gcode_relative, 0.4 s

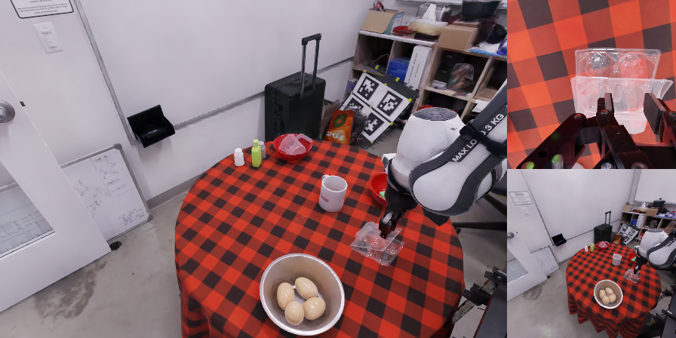R 432 -73 118, -1 1 -100, -2 100 1, 35. Camera 313 486 719, 59 -50 -63, -67 -74 -4

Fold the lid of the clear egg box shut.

G91 G1 X-13.1 Y0.3 Z-24.7 A0.0 B0.0 C0.0 S35.7
